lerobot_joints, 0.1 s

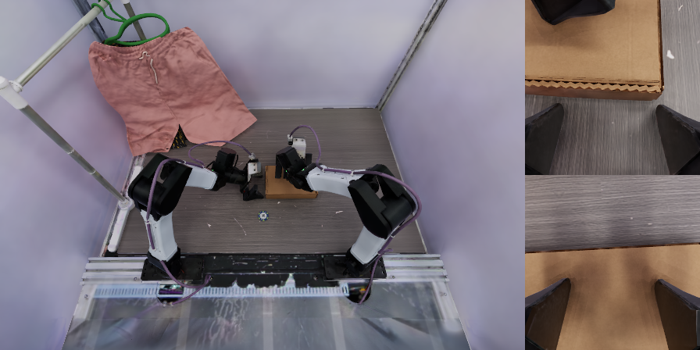R joints 36 101 53 -2 28 29, 363 -117 49, 74 -4 -68, -6 -100 0, 77. L joints -28 114 50 20 51 36, 309 6 23, 4 -90 -43, -100 -5 1, 88. Camera -116 -7 855, 49 1 -87, -1 -100 -1
{"right_j1.pos": 36.3, "right_j2.pos": 100.7, "right_j3.pos": 52.8, "right_j4.pos": -2.3, "right_j5.pos": 28.3, "right_j6.pos": 29.1, "right_grip.pos": 86, "left_j1.pos": -27.8, "left_j2.pos": 113.7, "left_j3.pos": 50.4, "left_j4.pos": 20.0, "left_j5.pos": 51.2, "left_j6.pos": 35.7, "left_grip.pos": 98}

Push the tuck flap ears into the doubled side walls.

{"right_j1.pos": 37.1, "right_j2.pos": 99.5, "right_j3.pos": 50.8, "right_j4.pos": -7.2, "right_j5.pos": 25.2, "right_j6.pos": 30.0, "right_grip.pos": 86, "left_j1.pos": -27.8, "left_j2.pos": 113.7, "left_j3.pos": 50.4, "left_j4.pos": 20.0, "left_j5.pos": 51.2, "left_j6.pos": 35.7, "left_grip.pos": 98}
